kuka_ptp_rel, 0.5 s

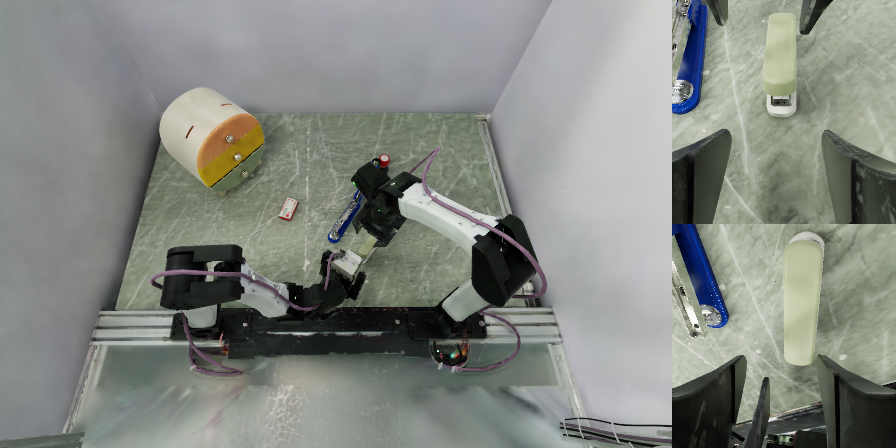R joints 39 88 64 -55 6 76, 220 -106 91, 21 3 -98, -59 -79 -15, 54. L joints -86 100 31 46 -48 -16, 145 -59 57, 78 -56 -27, -58 -81 -2, 66. Camera -185 -7 936, 46 -1 -89, -1 -100 1

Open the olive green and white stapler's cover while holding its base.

R: PTP_REL {A1 0.03, A2 -0.27, A3 -0.18, A4 0.03, A5 0.07, A6 0.28}
R: GRIP(54.7)
L: PTP_REL {A1 -0.07, A2 0.26, A3 0.04, A4 -0.03, A5 -0.03, A6 0.03}
L: GRIP(65.3)
